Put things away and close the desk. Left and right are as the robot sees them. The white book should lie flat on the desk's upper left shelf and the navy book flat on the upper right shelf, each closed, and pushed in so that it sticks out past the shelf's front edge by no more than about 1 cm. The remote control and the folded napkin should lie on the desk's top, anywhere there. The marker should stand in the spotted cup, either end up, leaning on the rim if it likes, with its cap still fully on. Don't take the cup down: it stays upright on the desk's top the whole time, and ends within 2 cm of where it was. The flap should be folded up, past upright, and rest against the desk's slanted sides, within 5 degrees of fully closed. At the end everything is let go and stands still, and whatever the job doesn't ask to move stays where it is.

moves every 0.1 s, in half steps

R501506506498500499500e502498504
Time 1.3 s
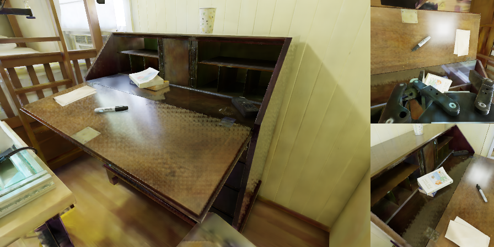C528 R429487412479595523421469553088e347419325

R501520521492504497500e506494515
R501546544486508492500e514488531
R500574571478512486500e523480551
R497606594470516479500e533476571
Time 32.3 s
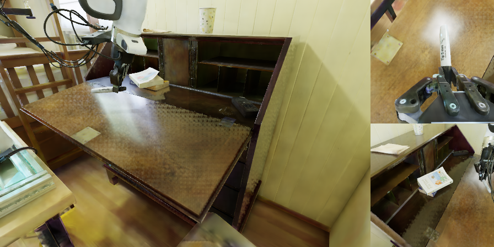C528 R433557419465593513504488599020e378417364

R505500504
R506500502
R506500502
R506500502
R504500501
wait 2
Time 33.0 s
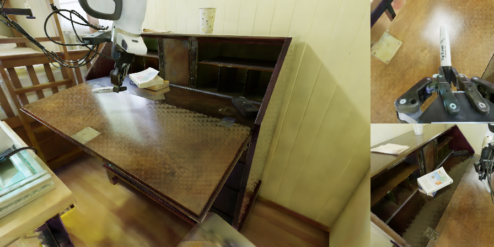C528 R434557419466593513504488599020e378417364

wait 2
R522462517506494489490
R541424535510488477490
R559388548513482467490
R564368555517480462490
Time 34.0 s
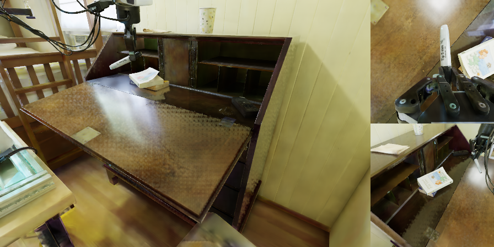C528 R449529432492597521487478597020e365414357

R565378556516474459490
R569380558516474459490
R572384561515472461490
R575386563514472460490
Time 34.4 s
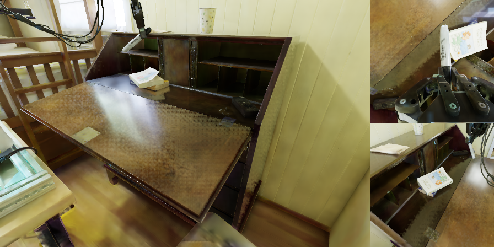C528 R460510440510595530473474593020e360414354

R578390569514472460490
R580392573512472459490
R582396577512472459490
R587400580512472459490
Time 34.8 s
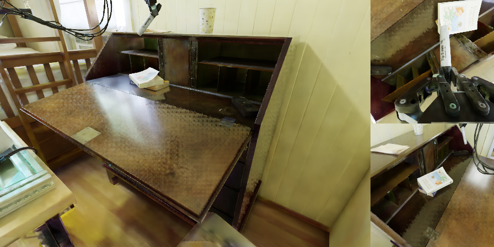C528 R472490451528587541456474586020e360414354

R592406587512472459490
R597412591512472459490
R602418597512474459490
R605420600514474460490
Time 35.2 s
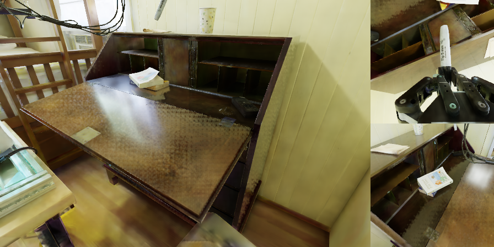C528 R483474462542576550442480579020e364414358

R607422604515474461490
R608422605515474461490
R611422604514474460490
R613424606514474460490
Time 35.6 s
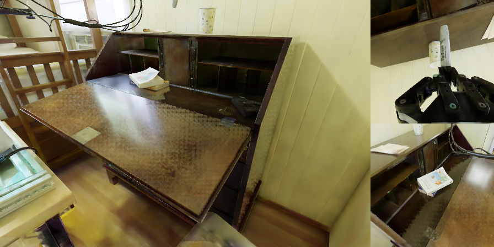C528 R496460474549562561430487570020e373416364

R605438602511478466490
R599452597511482470490
R590464593507484475490
R587476593506486479490
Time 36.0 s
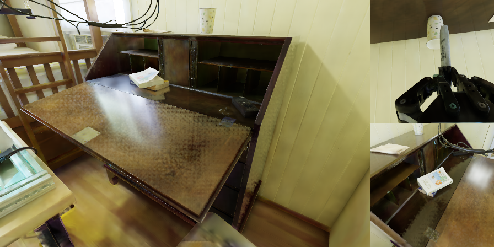C528 R506451486553552567424494564020e382420372

R586484595506488482490
R582492590507490485490
R584502591507492488490
R584508594506492489490
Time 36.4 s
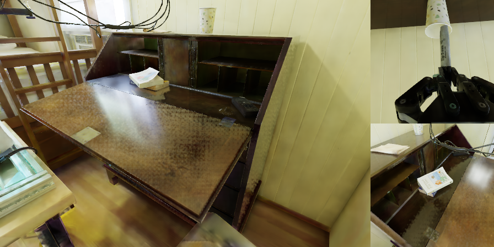C528 R514449495553548570422497562020e390425379

R579510587503494490490
R576532585502494491490
R573550579501494493490
R562552564501496496490
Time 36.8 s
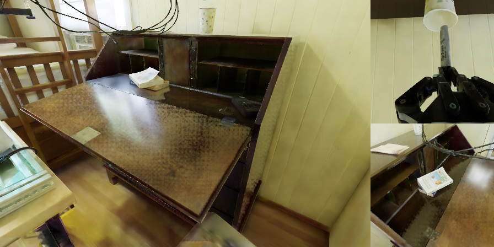C528 R522452506553545572420499560020e399434388

R548570545
R536584528
R528576517
R520582510
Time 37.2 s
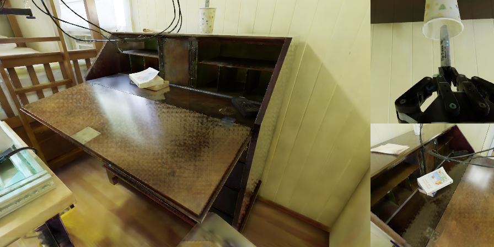C528 R525460511553545572420499560020e404440392

R518582504
R514582498
R514566495
R511560493
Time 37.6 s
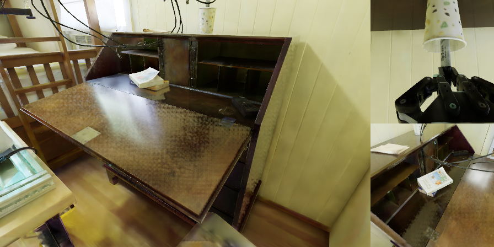C528 R526470512554544572420499560020e406443392

R509552495
R508550493
R509550495
R511546493
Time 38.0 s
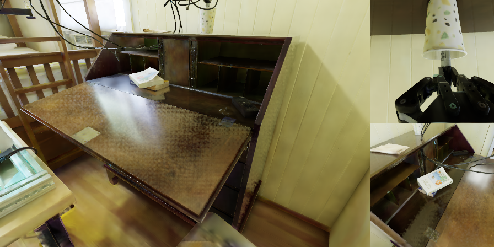C528 R526475512554544572420499560020e407443392

R511544493
R511542493
R511542493
R509540495
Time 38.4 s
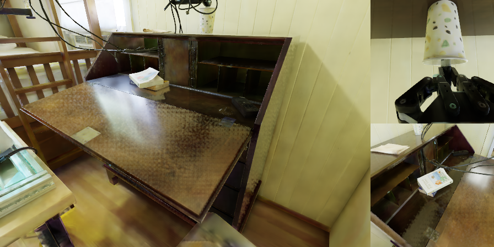C528 R526477512553544572420499560020e408444392

R511534493
R511528493
R509522492
R509520492
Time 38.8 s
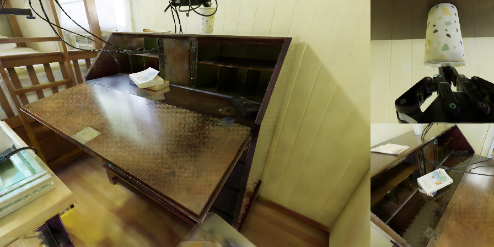C528 R526479512553544572420499560020e408445392

R509520492
R508520493
R506514495
R503508500
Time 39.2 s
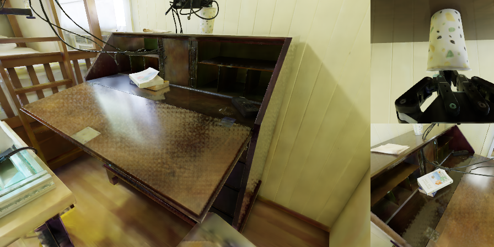C528 R528482511553544572420499560020e409445392

hold
hold
hold
R499500502500500500525
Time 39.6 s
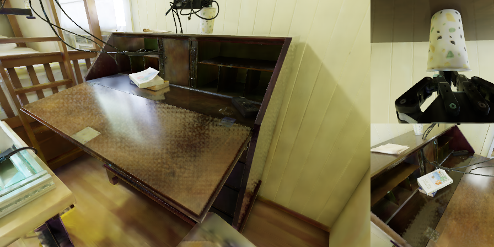C528 R527482511553544572420500559020e409445392

R499500502500500500525
R499500502500500500525
R500498500500500500516
R500498500500500500506
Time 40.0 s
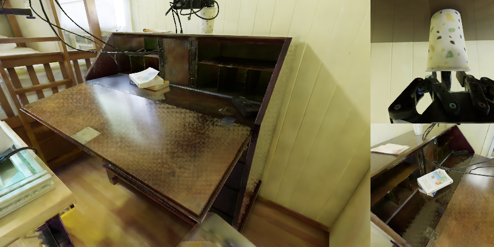C528 R527482511553544572419500559045e409445392

hold
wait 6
R477474467
R454450436
R433424407
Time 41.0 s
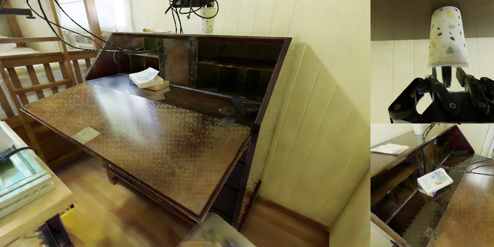C528 R527478508554542573420499560045e408442389

R416406386
R405402375493498502500
R419438402490498503500
R414448402489498504500
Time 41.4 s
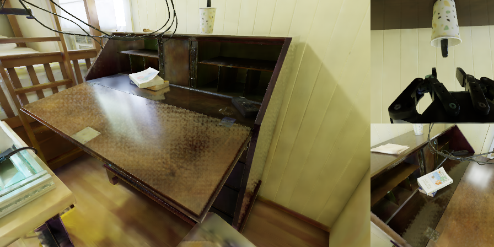C528 R520463496555540574420499560045e400430378

R434480431489498504500
R453498450492498504500
R466510469492496504500
R478518480494496505500
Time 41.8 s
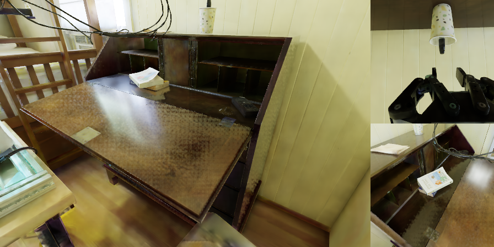C528 R513458489555542573420500560045e392424374

R484516485495496504500
R487512487496498505500
R489504489
R491498493
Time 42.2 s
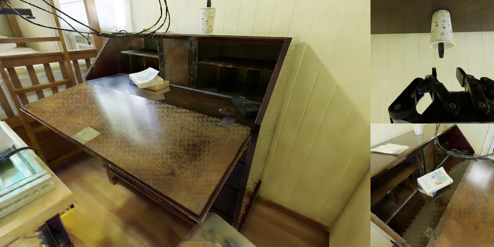C528 R512460488554544572420500560045e391424373

R494496495
R497498498
hold
hold
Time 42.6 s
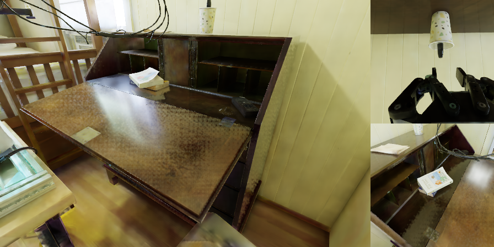C528 R511460487553544572419500559045e390423372

hold
R503500502
R503500502
R503500502
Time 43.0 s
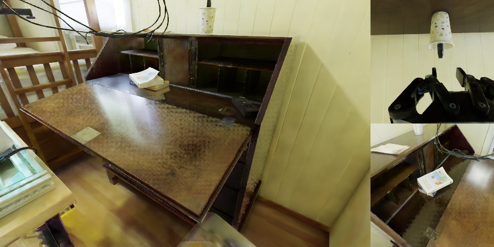C528 R511460487553544572420500559045e390423372

R512506497498498499500e509504502
R538528481488492496500e526512500
R576560455476484492500e549522495
R616600420461472488500e577538492
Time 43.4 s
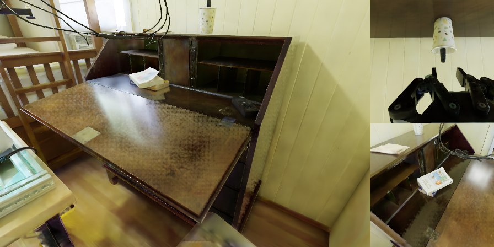C528 R515465483550549571418502556045e392424371

R652638383451462485500e605556488
R672670348444452484500e626572482
R633628388457462487500e604564487
R625642372456456488500e606574481
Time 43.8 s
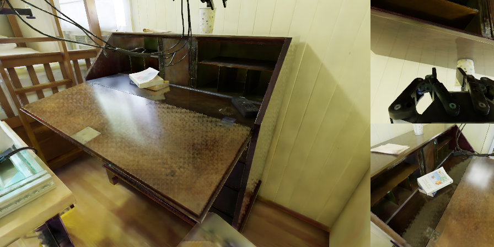C528 R534487460539564565409516539045e404430367

R610658350453450489500e605582476
R602682308449442493500e608590465
R581640350464456495500e585576472
R568638345466456499500e582580470
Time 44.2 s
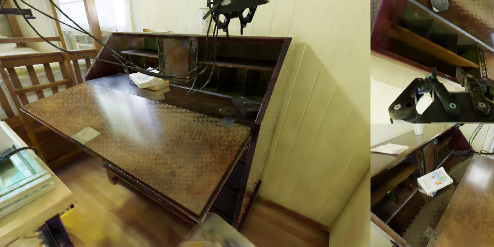C528 R545510433525578558403521514045e416438361

R548630354467456500500e572578473
R534620362469456501500e562572475
R529594391477466500500e550562481
R524560440487476497500e537548491
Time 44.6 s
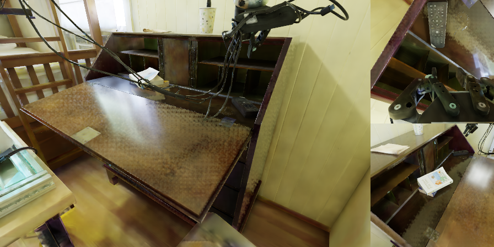C528 R547526412514585551402518496045e423445357

R522530482491484495500
R518514504492488494500
R515508509492490494500
R515508507495490494500
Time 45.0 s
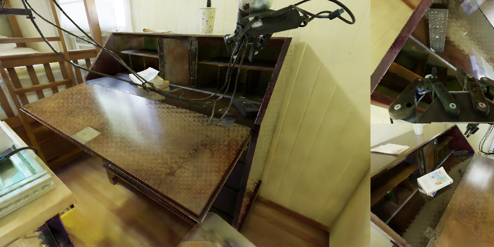C528 R548527410512586550402518492045e424447356

R514512505494492495500
R515512504495494496500
R512512501497496498500
R507508501
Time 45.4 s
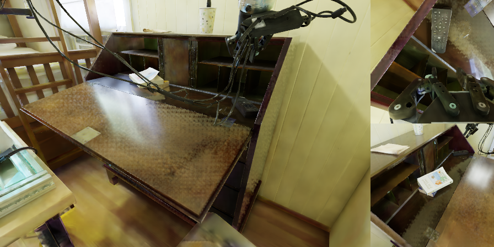C528 R549528411512586549403520489045e425449357

R504502498
hold
R498496499
R497496500
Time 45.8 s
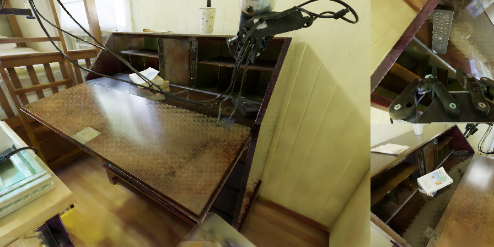C528 R550529411512586549403520489045e426450357

hold
hold
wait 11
R502528501500502500531
R505558504501502498531
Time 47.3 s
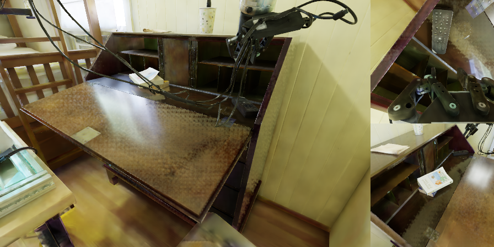C528 R550530411512587549403520489053e426450357

R511574506501504498528
R521590509501504496518
R529600512502504494509
R530596513503504492500
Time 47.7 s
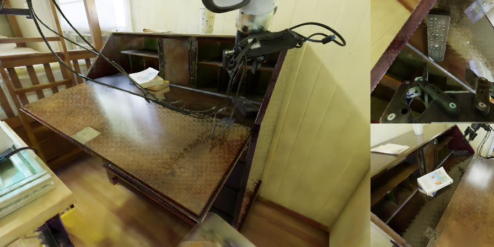C528 R549542411512587548402518490076e428453357

R533598516503504492500
R534598519503504492500
R534582519503502492500
R536578525505502491500
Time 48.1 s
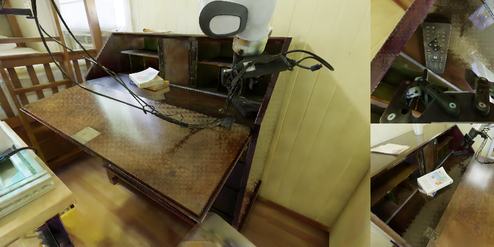C528 R550555413512587547402518492076e431459359

R539568531505500491500
R541560532506500492500
R539546528506500492500
R539540525505502494500
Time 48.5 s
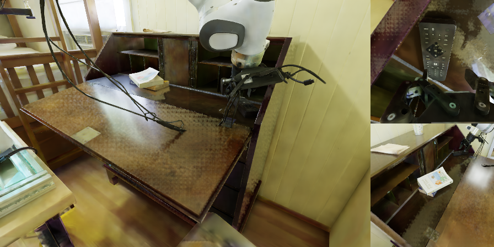C528 R551563416512587548402519492076e434464360

R538534522503502492500
R537532521503502492500
R536530518503502492500
R533528516503502492500
